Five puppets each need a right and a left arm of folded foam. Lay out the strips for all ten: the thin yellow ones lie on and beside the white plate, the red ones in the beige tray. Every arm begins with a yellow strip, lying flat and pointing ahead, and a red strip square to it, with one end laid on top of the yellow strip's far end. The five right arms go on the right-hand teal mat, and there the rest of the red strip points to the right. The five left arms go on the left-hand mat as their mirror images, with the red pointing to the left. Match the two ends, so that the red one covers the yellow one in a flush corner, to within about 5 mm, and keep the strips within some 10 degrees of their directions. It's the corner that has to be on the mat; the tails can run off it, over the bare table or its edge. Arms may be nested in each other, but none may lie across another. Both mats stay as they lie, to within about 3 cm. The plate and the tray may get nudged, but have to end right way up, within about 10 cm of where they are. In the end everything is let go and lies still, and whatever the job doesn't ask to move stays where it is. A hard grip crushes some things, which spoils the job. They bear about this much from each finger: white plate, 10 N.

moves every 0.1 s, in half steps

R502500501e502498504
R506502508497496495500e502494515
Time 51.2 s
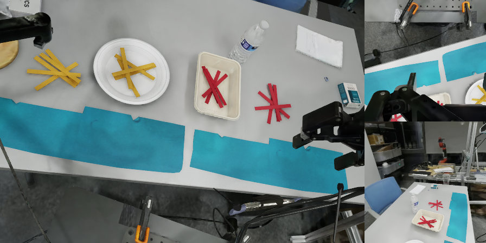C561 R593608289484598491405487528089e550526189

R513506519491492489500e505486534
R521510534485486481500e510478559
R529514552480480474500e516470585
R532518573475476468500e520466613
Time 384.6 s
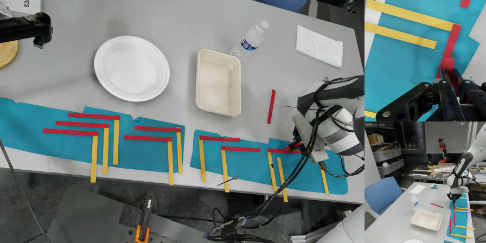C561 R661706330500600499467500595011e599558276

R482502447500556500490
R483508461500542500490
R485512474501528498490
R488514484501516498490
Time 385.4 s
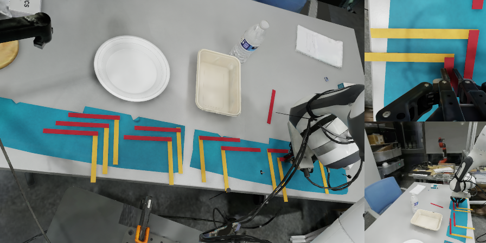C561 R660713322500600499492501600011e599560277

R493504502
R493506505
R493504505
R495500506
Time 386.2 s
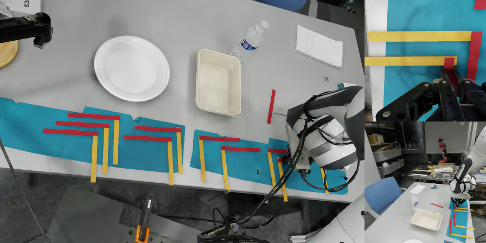C561 R660715322500600500494500600011e599562278

R496496505
R497496500
R501496496
R502496494
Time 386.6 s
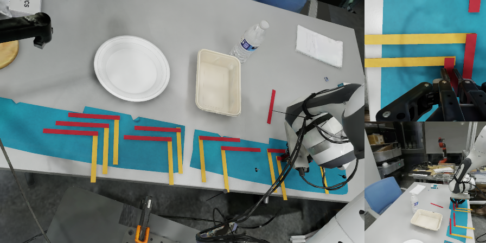C561 R659715323500600500495500600011e599562278

R502496494
R502496494
R500498497
R497498497
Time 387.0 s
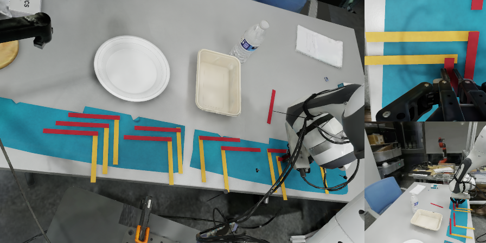C561 R660715322501600500494500600011e599562278

R497498497
R497498497
R497498497
R494494500
R490492505
R492494506
R492498506499498502490
R495498503
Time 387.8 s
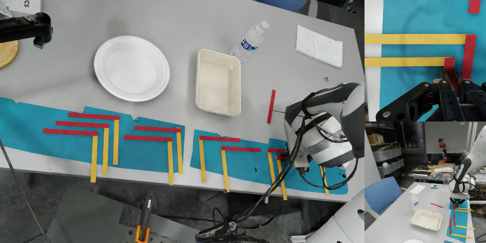C561 R659715323500600500493500600011e598562279

R497498500
hold
hold
hold
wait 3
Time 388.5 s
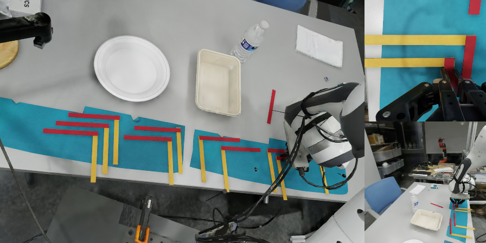C561 R658715323500600500493500600011e598562279

hold
hold
hold
hold
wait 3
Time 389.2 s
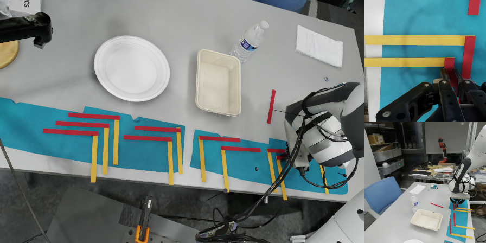C561 R658714323500600499493500600011e598561279

R500500500500500500514
R500500500500502500510
R500500500500502500510
hold
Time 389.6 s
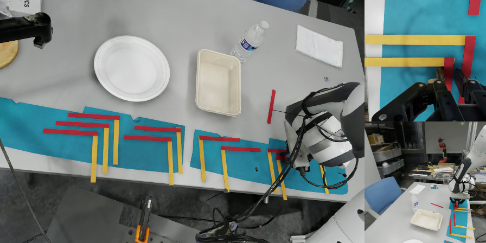C561 R658714323500600499492501600022e598561278

R500478500
R500458500
R499430502500486500500
R496408502500472500500
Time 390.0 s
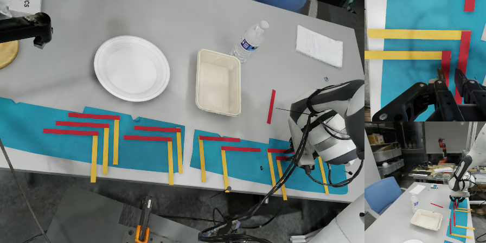C561 R660709324500600499490501599021e597558277

R491400508500458500506
R487398512502450501506
R488410526502446501505
R487420539502444501500
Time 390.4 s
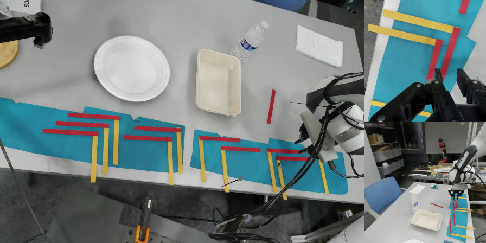C561 R660694328500600499467501594027e594550272

R487442558502444501500
R490458576502444501500
R495476588502444501500
R499492595502444501500
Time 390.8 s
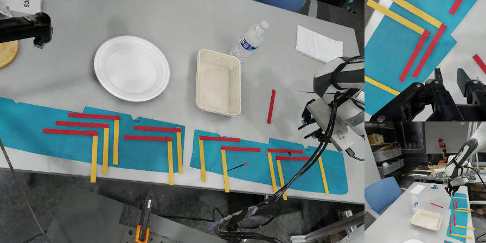C561 R658686337500600499442501582027e593548271

R505504600502442501500
R510516604502442501500
R511524606502444501500
R514526608502444501500
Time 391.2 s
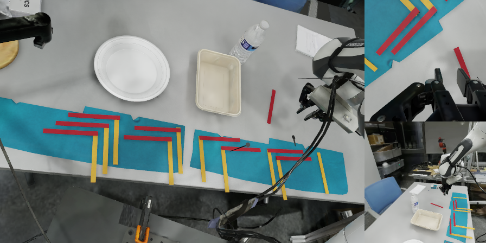C561 R658684350501600499422501562027e594553275

R515526604503446503500
R515526598503450503500
R514524584503458503500
R512524571503466503500
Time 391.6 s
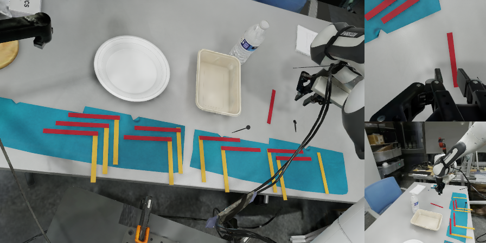C561 R658684362501600498410502543027e596560279

R510522562503474503500
R508520555503478503500
R508520549503480503500
R504520544505484504500
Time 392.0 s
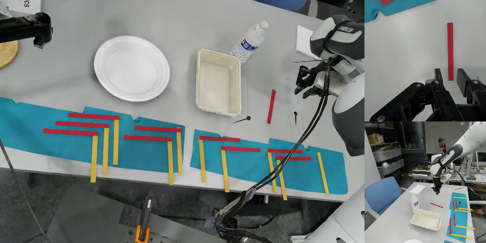C561 R659685368501600498406502533027e597565281

R504520535505486504500
R502520534505490504500
R502518534503492503500
R501518535503494503500
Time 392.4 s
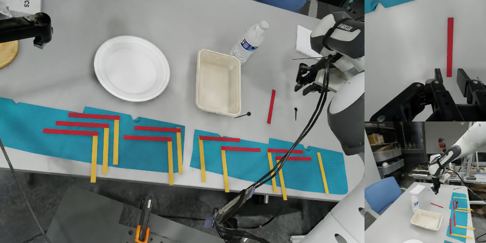C561 R660685370501600498405501530027e598567282

R501518533503494503500
R499520526504494501500
R499520520504496501500
R498520517504496501500
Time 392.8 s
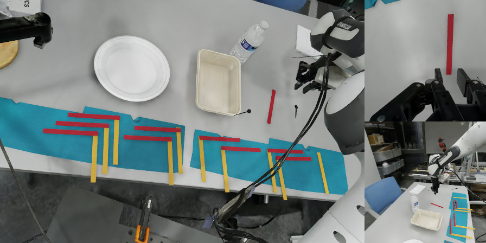C561 R660685372501600498404501529027e598569283

R498518517504496501500
R498518517504496501500
R498516517
R499512513
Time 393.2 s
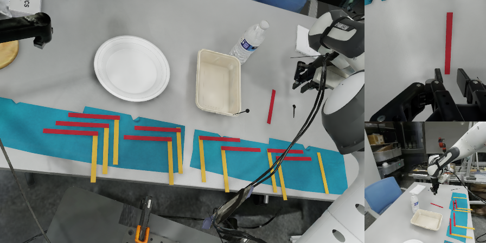C561 R659687373500600498404501528027e599570283

R503506508
R505502507
R503498503
hold
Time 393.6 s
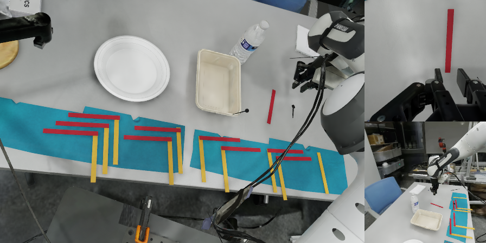C561 R660687374500600499404500528027e599571283

hold
hold
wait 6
R491518492
R485538487
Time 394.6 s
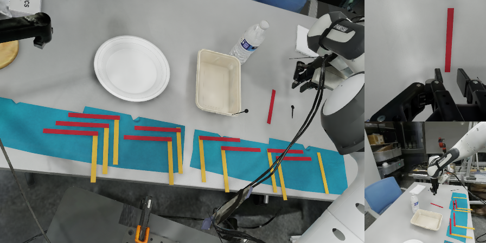C561 R660688374500600500404500528027e599572283

R476562482
R470580479
R470590482
R475588486
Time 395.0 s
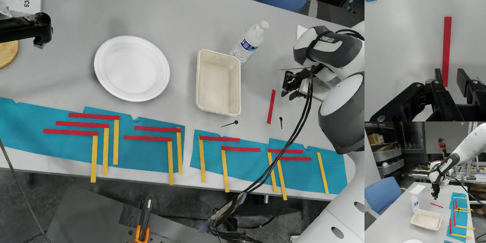C561 R656699371500600500404500527027e599573284

R484568491
R491556498
R496546502
R499540504
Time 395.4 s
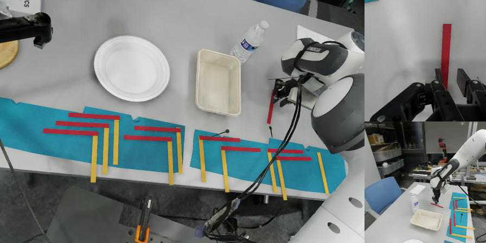C561 R654708369499600500404500527027e600577285

R500536506
R502532507
R503524508
R504522511
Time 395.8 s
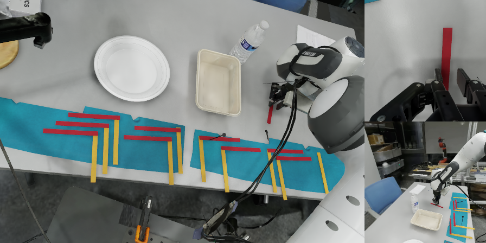C561 R653712368499600500404499527027e600579286

R505522512
R507520514
R507518514
R507514514
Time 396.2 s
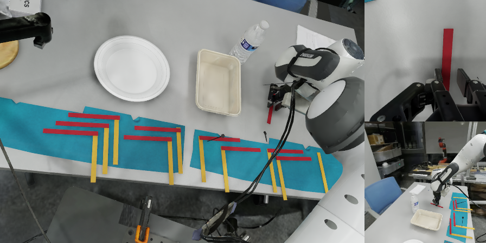C561 R653714368499600500404499527027e600580286

R507512514
R507512514
R505512512
R505512510
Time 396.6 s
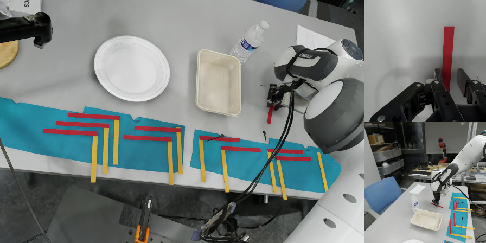C561 R653714369499600500404499527027e600581286

R505512507
R505510507
R505508507
R505506507
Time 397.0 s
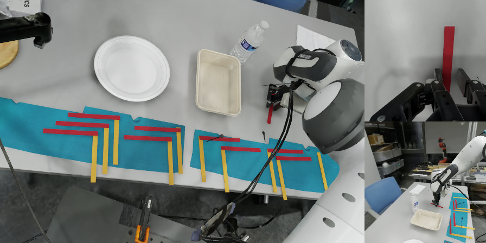C561 R653715369499600500404499527027e601582287

R505504507
R505504507
R503504505
R503504503
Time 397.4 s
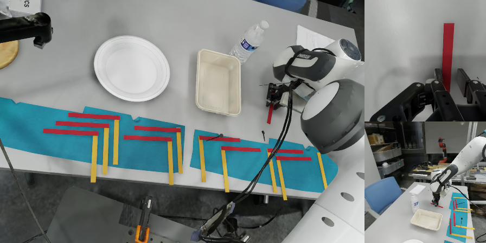C561 R653716370500600500404500528027e600583287

R503502500
R505502497
R504500495
R501500496
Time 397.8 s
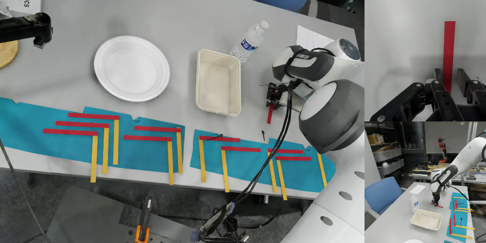C561 R654716370500600500404500528027e600584287

R501500496
hold
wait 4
R498500499499500502473
R498502499499500502473
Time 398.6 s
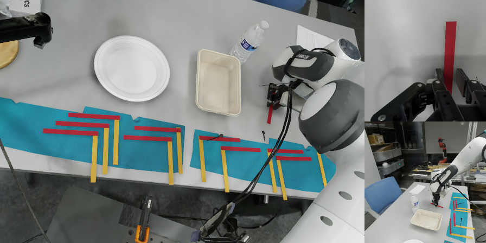C561 R654716370501600500404501528020e600584287

R498502499499500502476
R500502500499500502485
R500502500500500500489
R500502500500500500489
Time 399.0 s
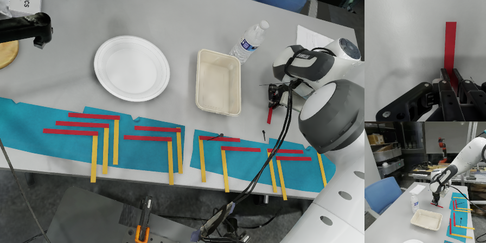C561 R654716370500600499404500528012e600584287

R500502500502500501489
hold
R500480500
R500458500
R514428491502510501490
R526400480500522500490
R544402462500536503490
R555418447500544503490
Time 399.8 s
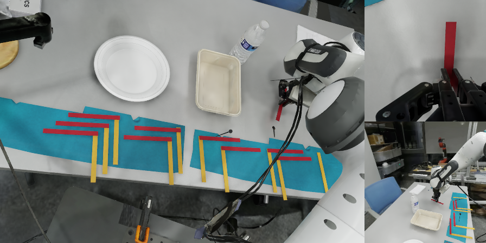C561 R660706369502600499408502538012e601579286

R558446437500548506490
R559470432502550507490
R557482435503550505490
R555486440503550505490
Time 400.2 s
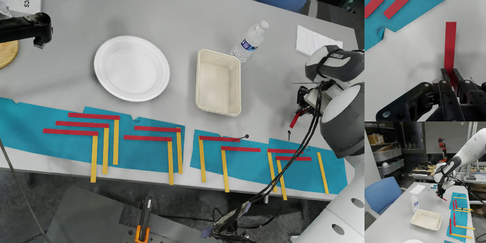C561 R672703359502600498420503559012e604577282

R557486444503550505490
R557486447505550504490
R562486450505550504490
R564486455505550504490
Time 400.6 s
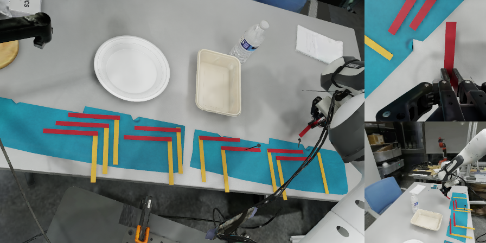C561 R682703351502600498434503575011e607577280

R567488457505550504490
R570490460505550504490
R572494460506550505490
R574496461507550504490
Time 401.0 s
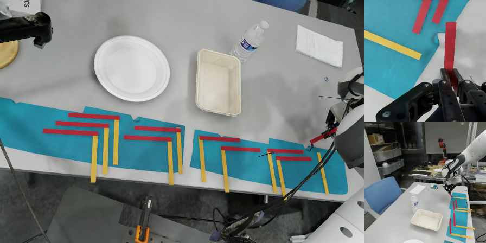C561 R692701343501600497455503589011e610578278

R574502461506550502490
R574504461506550502490
R569518467506548502490
R561526473506542502490
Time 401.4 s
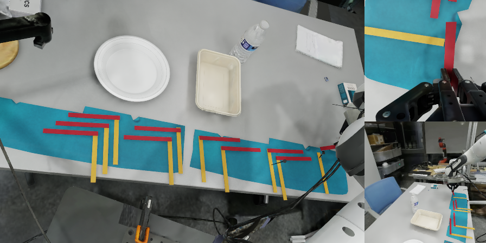C561 R705703333501600497481503598011e615584275

R547528485506534502490
R532534496506522502490
R520534504506514502490
R513530509506508502490
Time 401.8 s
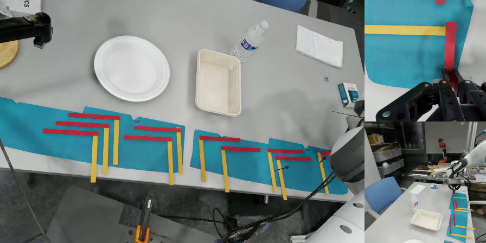C561 R709709331501600497492503600011e618591274

R511524509506506502490
R510518506506504502490
R509510505507504504490
R508508507507504504490
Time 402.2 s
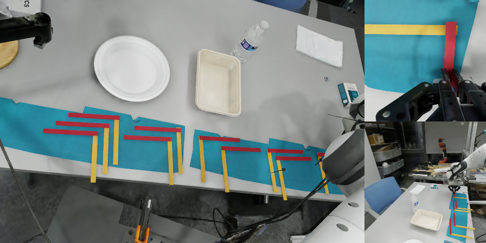C561 R710713331501600497493503600011e618596273

R506508505507504504490
R503510508506504502490
R503510508506504502490
R503504508506504502490
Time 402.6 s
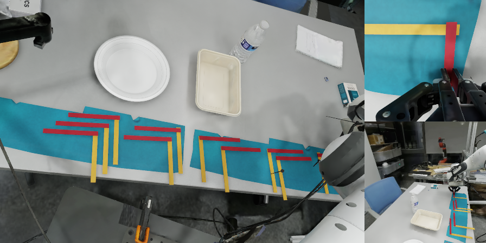C561 R710715330501600497493503600011e619598273

R503500508507502504490
R502498507507502504490
R500498506506502505490
R500498506506502505490
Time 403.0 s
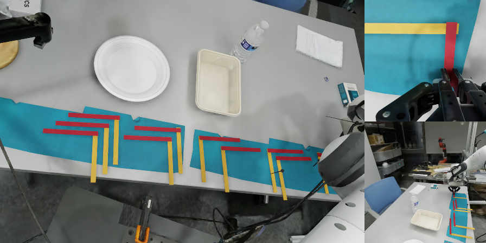C561 R711715331501600497493503600011e619598273

R500498506507502504490
R500498506506502502490
R500498506
R499498504
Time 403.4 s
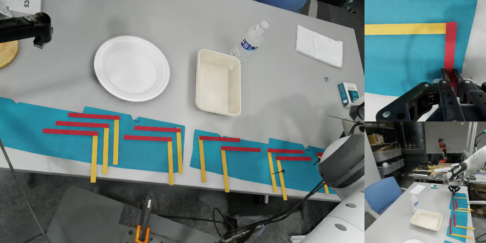C561 R711715331500600499495501600011e619599273

R500498503
hold
hold
hold
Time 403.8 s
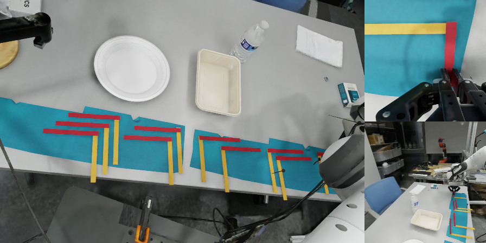C561 R711715331500600500494500600011e619599272

R500498500500500500514
R500498500500500500510
R500498500500500500510
hold
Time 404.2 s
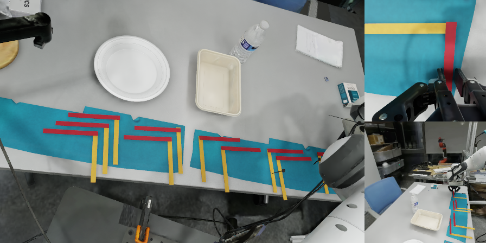C561 R711715331500600500494500600021e619599272

R500480500
R500462500
R498422499
R497388497
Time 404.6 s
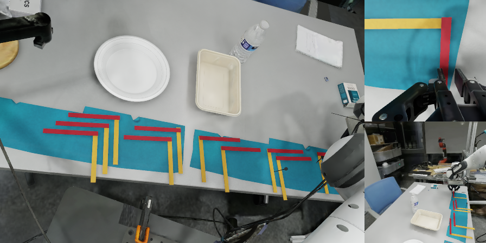C561 R713710333501600501494499600021e619596272

R489362491497500503507
R482348484496500505507
R476356479493500505505
R473370476492500503500
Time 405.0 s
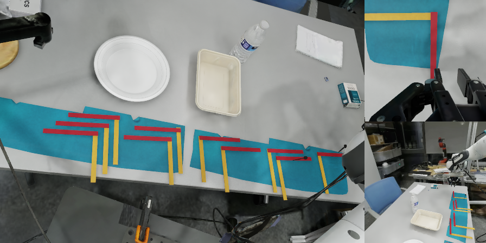C561 R714689335500600504494496600028e618584271

R473396473490500502500
R476416473490500502500
R477442472489500501500
R481460473490500499500
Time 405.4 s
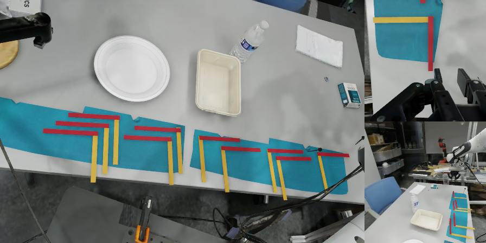C561 R713676335499600504494496600028e616575270

R484478473490500499500
R484488473490500499500
R485494474490500499500
R487494475490500499500
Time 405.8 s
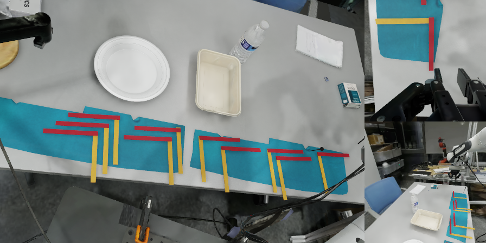C561 R712675334499600504495496600028e615574270

R489494477490500499500
R487492478490500499500
R489492482493500499500
R491494489
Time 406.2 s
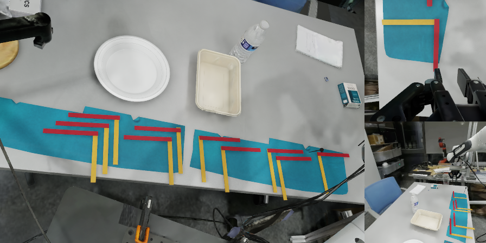C561 R711674332500600501493499600028e614572270

R494496495
hold
hold
R503502500
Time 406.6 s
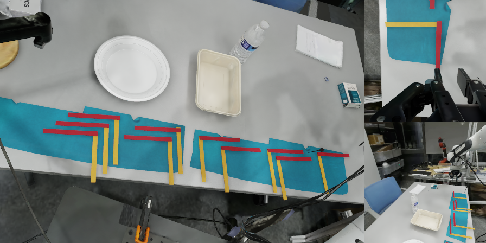C561 R710674331499600500494500600028e614571270

R503502503
R505502504
R505502504
R505502504
